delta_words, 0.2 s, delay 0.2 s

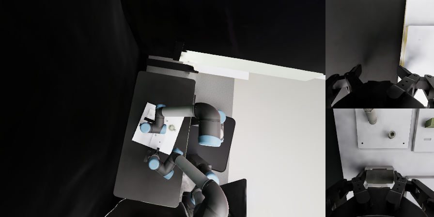R -135 1258 6, -4 100 1, 93 4 -36, 64. L -62 1275 -248, 0 100 0, 35 0 94, 85. Camera 1293, 0 99 15, 100 0 0

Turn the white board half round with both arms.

R right 1 down 3 near 20 ccw 11 tipright 1 close 40 L right 45 down 1 near 1 ccw 10
